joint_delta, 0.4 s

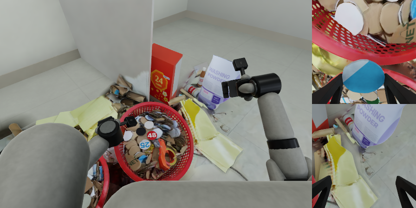R joints 0 20 4 -126 7 73 -1, 591 -284 477, 75 -13 -65, 2 -98 22, 89. L joints 9 46 -21 -130 -57 64 -75, 432 249 313, 19 6 -98, -85 -50 -19, 55. Torso joints 178. Base. Camera 65 60 914, 70 0 -72, 0 -100 0

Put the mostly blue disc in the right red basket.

R500500500500500500500499 L421407402584439535500495 B500500500
